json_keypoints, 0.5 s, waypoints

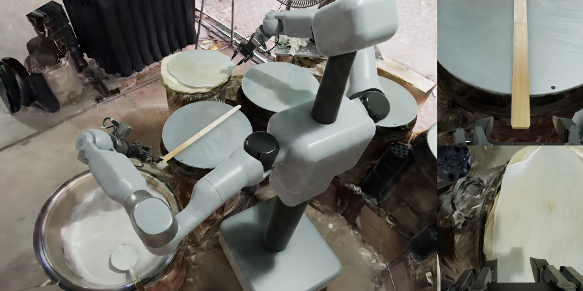R 709 -101 873, 39 42 -82, 66 49 57, 34. L 316 449 869, 21 -61 -76, -94 -34 1, 65. Camera -415 549 1785, 57 -29 -77, -44 -90 1
{"right": {"points": [661.8, -152.3, 971.1, 690.8, -114.6, 857.7, 726.6, -88.1, 888.6]}, "left": {"points": [290.9, 521.9, 960.7, 276.4, 434.4, 869.5, 356.3, 463.2, 868.7]}}

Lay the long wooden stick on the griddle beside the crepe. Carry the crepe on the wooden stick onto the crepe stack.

{"done": true}
